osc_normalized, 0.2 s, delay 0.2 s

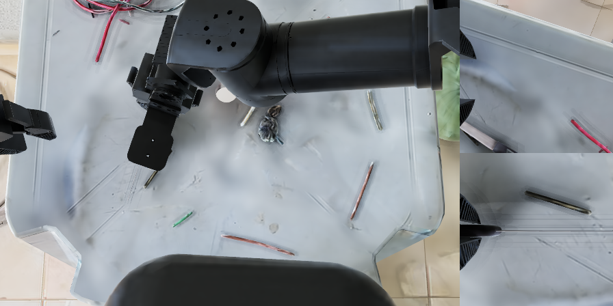R 387 101 31, 7 20 -98, 26 94 21, 14. L 315 265 108, 10 -29 -95, 29 -91 31, 41. Camera 138 10 851, 20 -2 -98, -1 -100 2

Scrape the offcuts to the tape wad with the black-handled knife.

[0.011, -0.022, -0.020, -0.003, -0.002, 0.004, 1.00, 0.000, 0.000, 0.000, 0.000, 0.000, 0.000, 0.10]
